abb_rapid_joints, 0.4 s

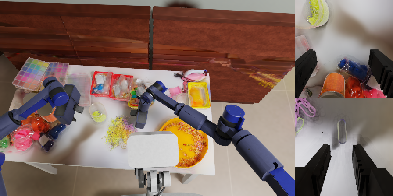R joints 22 109 9 -27 68 69 -35, 543 39 25, 5 15 -99, 98 -18 2, 20. L joints -32 59 -17 -91 -80 98 46, 510 330 202, -1 -4 -100, -98 22 0, 50. Camera 79 13 1216, 44 -1 -90, -4 -100 0
T_ROB_R: MoveAbsJ [21.6,108.6,9.5,-26.6,68.4,69.0,-34.9], vmax, fine, tool0;
T_ROB_R: g_MoveTo 20.0;
T_ROB_L: MoveAbsJ [-31.5,58.8,-17.2,-90.6,-79.7,98.1,46.0], vmax, fine, tool0;
T_ROB_L: g_MoveTo 49.6;

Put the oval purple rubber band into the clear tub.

T_ROB_R: MoveAbsJ [21.0,108.9,9.4,-25.7,68.1,68.2,-35.8], vmax, fine, tool0;
T_ROB_R: g_MoveTo 20.3;
T_ROB_L: g_MoveTo 50.0;
